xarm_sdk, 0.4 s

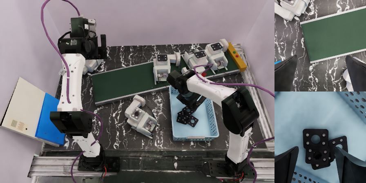R 294 -138 62, 20 -42 -88, -74 -66 15, 65. L 408 321 312, 69 3 -73, 5 -100 0, 84. Camera -182 65 968, 52 7 -85, 5 -100 -5
right.set_servo_cartesian([294.0, -138.1, 62.4, 170.6, -26.4, -44.0])
right.set_gripper_position(601)
left.set_servo_cartesian([408.0, 320.8, 312.2, -179.8, -43.5, 2.5])
left.set_gripper_position(778)

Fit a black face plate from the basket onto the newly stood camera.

right.set_servo_cartesian([301.6, -147.1, 37.3, 170.3, -26.8, -44.0])
right.set_gripper_position(602)
left.set_servo_cartesian([406.2, 320.7, 313.0, -179.5, -43.4, 2.4])
left.set_gripper_position(783)
